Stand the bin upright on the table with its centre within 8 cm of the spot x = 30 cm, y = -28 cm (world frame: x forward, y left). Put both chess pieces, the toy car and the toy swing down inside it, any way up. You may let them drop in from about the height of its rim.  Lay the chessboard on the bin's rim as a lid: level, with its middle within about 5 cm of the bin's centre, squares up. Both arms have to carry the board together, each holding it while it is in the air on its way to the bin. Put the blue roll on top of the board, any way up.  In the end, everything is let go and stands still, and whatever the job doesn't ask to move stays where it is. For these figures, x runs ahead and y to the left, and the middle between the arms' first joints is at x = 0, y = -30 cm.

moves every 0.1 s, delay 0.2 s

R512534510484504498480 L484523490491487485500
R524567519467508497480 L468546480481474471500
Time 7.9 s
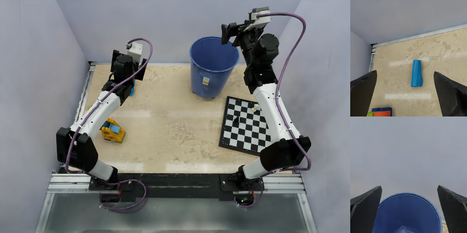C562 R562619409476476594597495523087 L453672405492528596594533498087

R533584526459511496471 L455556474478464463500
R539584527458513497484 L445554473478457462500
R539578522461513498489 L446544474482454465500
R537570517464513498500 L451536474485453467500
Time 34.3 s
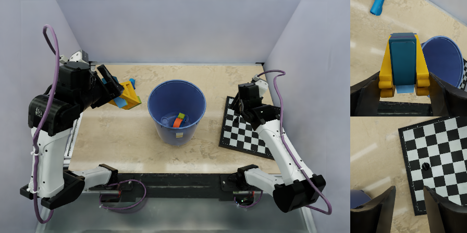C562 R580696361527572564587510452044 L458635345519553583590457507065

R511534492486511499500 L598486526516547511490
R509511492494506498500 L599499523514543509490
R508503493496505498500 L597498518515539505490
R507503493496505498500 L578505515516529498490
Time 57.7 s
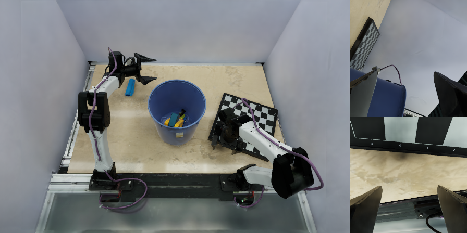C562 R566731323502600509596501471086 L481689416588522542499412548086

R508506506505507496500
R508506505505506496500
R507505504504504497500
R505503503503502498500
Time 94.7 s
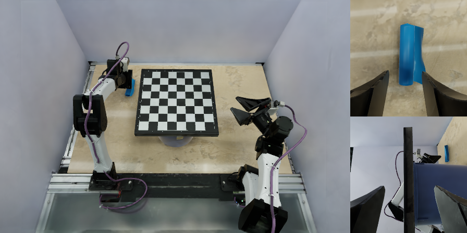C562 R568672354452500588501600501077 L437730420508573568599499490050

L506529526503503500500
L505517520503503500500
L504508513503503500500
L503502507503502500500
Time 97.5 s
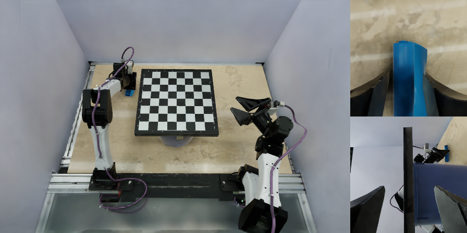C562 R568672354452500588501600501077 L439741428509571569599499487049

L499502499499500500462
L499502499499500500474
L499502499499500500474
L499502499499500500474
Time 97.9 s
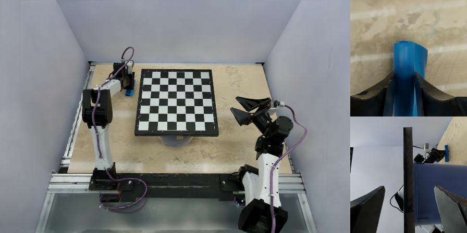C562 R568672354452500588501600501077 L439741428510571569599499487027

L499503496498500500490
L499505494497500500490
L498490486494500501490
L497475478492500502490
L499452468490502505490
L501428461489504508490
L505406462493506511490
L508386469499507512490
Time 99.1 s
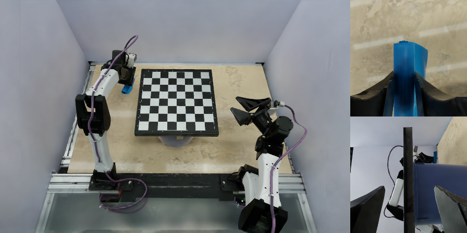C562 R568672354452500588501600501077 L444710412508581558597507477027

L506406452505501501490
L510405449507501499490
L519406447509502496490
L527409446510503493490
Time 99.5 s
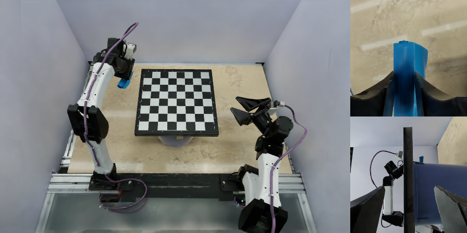C562 R568672354452500588501600501077 L447687402508581559596509474027

L538418446509506491490
L546427446508508490490
L557441448506512489490
L564451449505515489490
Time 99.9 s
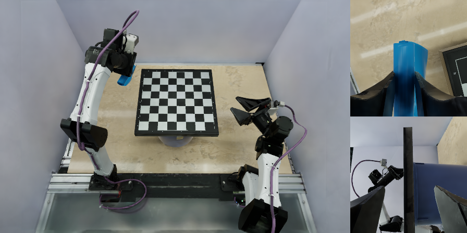C562 R568672354452500588501600501077 L458665389517575564594507467027

L568463452503517490490
L569469454503518492490
L570479457502519494490
L571489461501519496490
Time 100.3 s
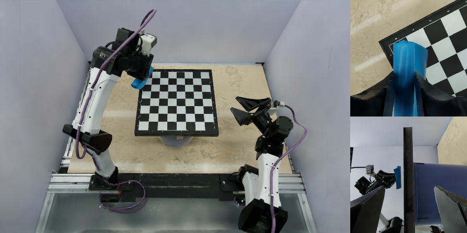C562 R568672354452500588501600501077 L480655375534572560586501449027

L574498465501520496490
L576500469502519496490
L552504482504512494490
L531507496506505492490
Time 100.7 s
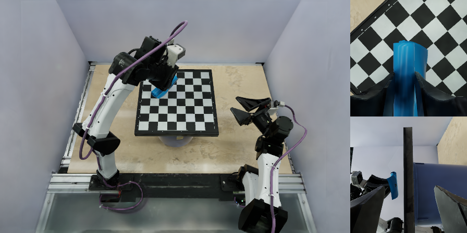C562 R568672354452500588501600501077 L504657362548574548571500429027

L507510502505500493490
L495501503505497493490
L494491502505497494490
L494494502502497497490
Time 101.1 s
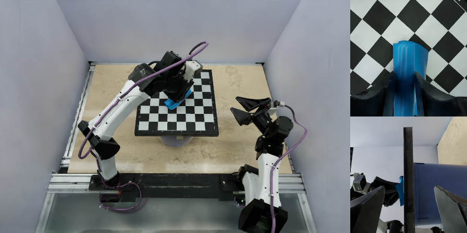C562 R568672354452500588501600501077 L512665358551574543565499424027

L494495502501497498490
L494495502501497498490
L494495502501497498490
L494495502501497498490
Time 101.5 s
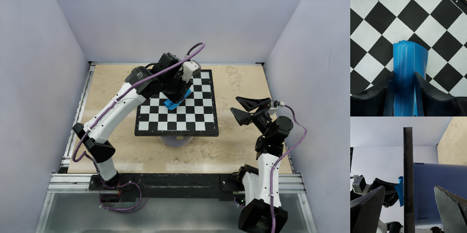C562 R568672354452500588501600501077 L512665357552573544565499424027

L494495502501497498523
L494494502501497498523
L492497500500497500522
L491499496498498501500
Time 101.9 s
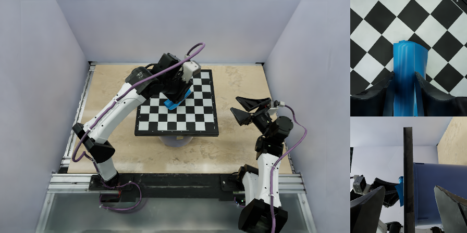C562 R568672354452500588501600501077 L511666358552573545566499425047

L484488487497499503500
L475478480496499504500
L463466481497496503500
L458458489500494501500
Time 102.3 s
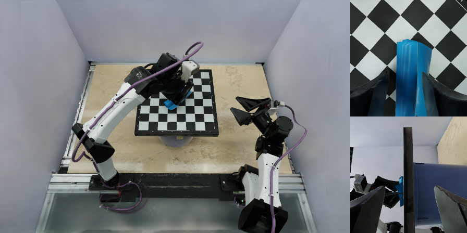C562 R568672354452500588501600501077 L508665356550575543567499426049

L450465501500489500500
L444473509500486501500
L443478518500484500500
L445477523502483499500
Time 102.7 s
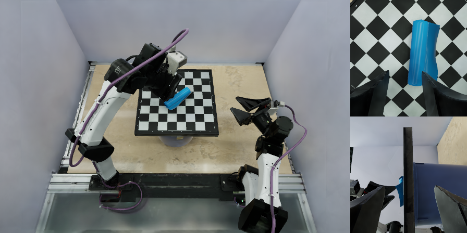C562 R568672354452500588501600501077 L495652356547573550574499433049

L465482516503489498500
L484492507501495500500
L498500499
L502499498
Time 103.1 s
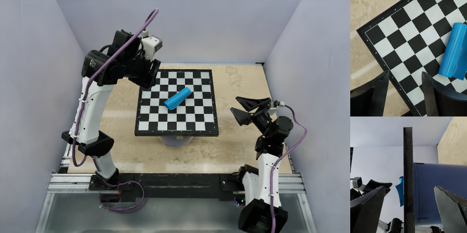C562 R568672354452500588501600501077 L481646363539571559584499446049

L503498499
L503497499
L503497499
L503497500
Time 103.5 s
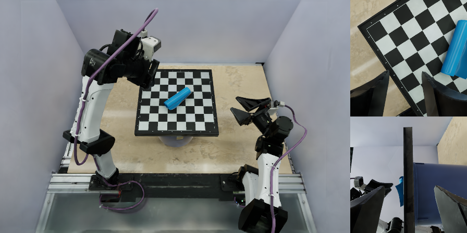C562 R568672354452500588501600501077 L480647362538572557584499446049

L502498500
hold
hold
hold
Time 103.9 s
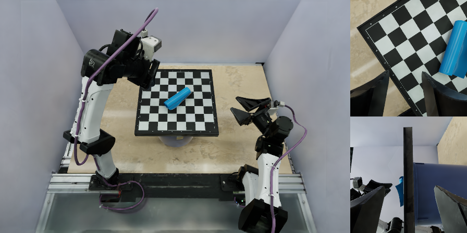C562 R568672354452500588501600501077 L481646362539572558584499445049

hold
hold
hold
hold
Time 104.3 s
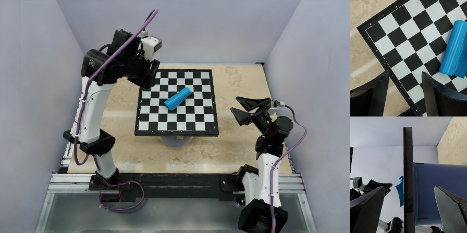C562 R568672354452500588501600501077 L481646362539572558584499445049

hold
hold
hold
hold
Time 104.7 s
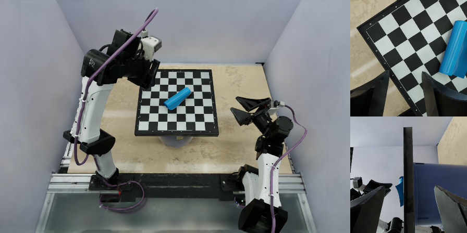C562 R568672354452500588501600501077 L481646362539572558584499445049

hold
hold
hold
hold
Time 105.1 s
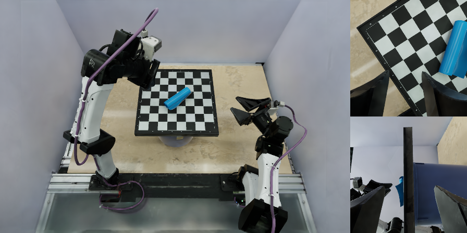C562 R568672354452500588501600501077 L481646362539572558584499445049

done
